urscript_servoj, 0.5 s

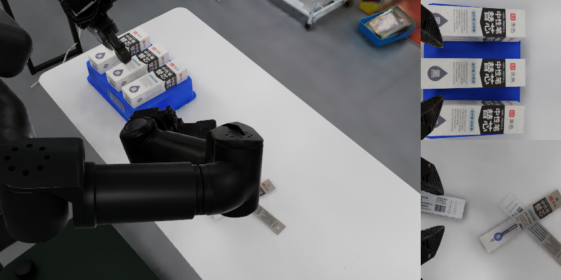R joints -83 -34 120 -129 -155 -59 -72, 342 -126 58, 16 -18 -97, -71 -71 1, 45. L joints -59 62 -58 -104 142 54 75, 444 261 162, 25 -1 -97, -4 -100 0, 69. Camera -43 -610 1064, 42 43 -80, 72 -69 1
servoj([-1.4561, -0.5944, 2.0987, -2.2458, -2.7059, -1.0287, -1.2616]) # right
rq_move(133) # right
servoj([-1.0306, 1.0804, -1.0108, -1.8139, 2.4871, 0.9372, 1.3168]) # left
rq_move(67) # left

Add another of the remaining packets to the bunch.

servoj([-1.7806, -0.9989, 2.2597, -2.1317, -2.6350, -0.0477, -1.0239]) # right
rq_move(130) # right
